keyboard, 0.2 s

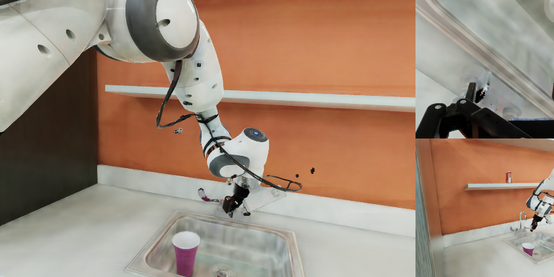R 141 373 735, 2 89 45, -88 23 -42, 87. Camera 450, 1 15 99, 100 -6 0

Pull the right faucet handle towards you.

-
